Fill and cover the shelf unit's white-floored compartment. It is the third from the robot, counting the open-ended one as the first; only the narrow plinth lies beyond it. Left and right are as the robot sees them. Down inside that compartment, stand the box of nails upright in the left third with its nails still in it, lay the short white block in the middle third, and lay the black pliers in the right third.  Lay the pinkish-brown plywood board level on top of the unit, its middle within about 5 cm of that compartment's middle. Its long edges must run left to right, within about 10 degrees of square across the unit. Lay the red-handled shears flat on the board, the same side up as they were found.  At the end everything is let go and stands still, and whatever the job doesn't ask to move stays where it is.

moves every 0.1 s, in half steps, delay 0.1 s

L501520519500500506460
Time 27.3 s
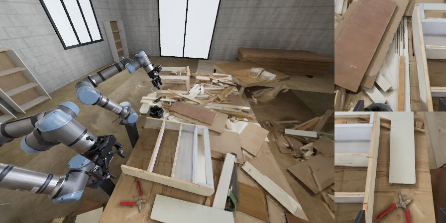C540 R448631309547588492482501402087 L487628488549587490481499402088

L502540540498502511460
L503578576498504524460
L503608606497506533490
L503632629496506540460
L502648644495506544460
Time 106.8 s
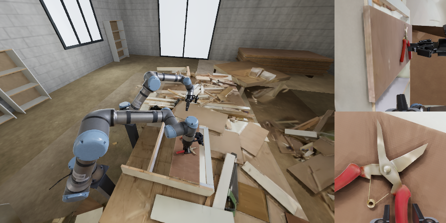C540 R533695367498600501511501401030 L548680468475530408494405470000

R498506501
hold
hold
hold
R500472500
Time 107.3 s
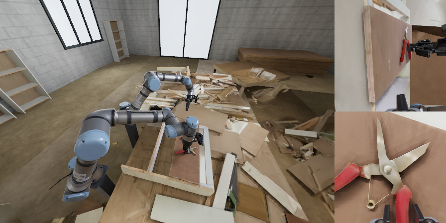C540 R532696367496600500511501401030 L548680468475530408494405470000

R500444500
R486410497
R472382493
R448360487
R430348483
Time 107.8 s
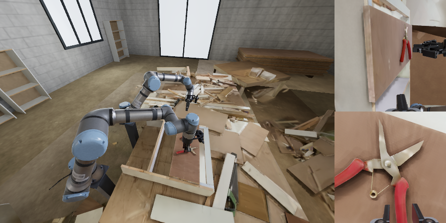C540 R531685367496600500511501401030 L548680468475530408494405470000

R427362482
R432378485
R451414488
R467444493
R482468496
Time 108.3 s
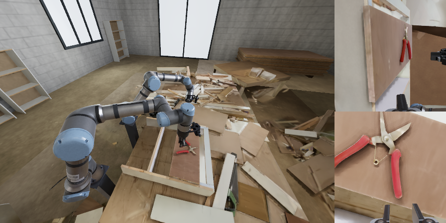C540 R521668365496600500511501401030 L548680468475530408494405470000

R490482497
R496490500
hold
hold
R503506501
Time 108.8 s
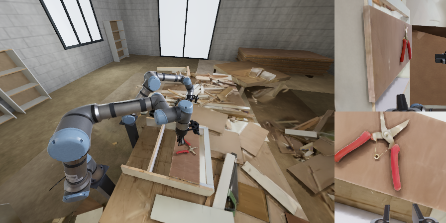C540 R520665364497600501511501401030 L548680468475530408494405470000

R503506501
R503506501
R503506501
R502506499
R502504499
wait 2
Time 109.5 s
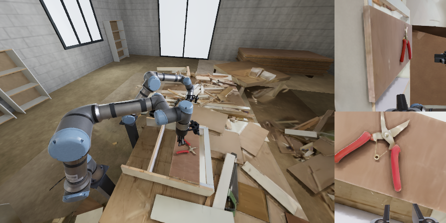C540 R520666364497600501511501401030 L548680468475530408494405470000

hold
hold
hold
hold
hold
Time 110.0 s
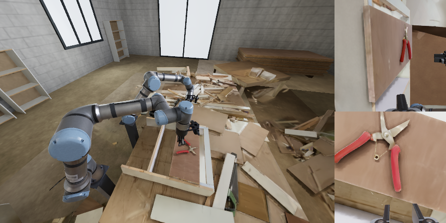C540 R520666364497600501511501401030 L548680468475530408494405470000

hold
hold
hold
hold
hold
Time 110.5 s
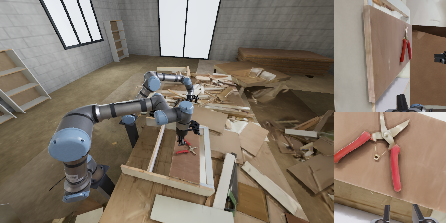C540 R520666364496600501511501401030 L548680468475530408494405470000

hold
hold
hold
